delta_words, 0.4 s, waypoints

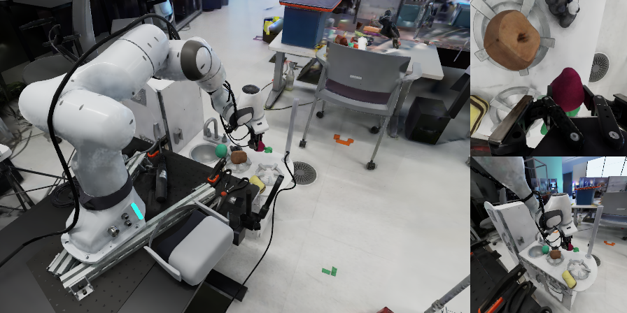R 110 886 1053, 14 98 17, 41 -21 89, 47. Camera 984, 0 67 74, 100 0 0

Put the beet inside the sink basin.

R left 17 up 84 near 8 ccw 7 close 40
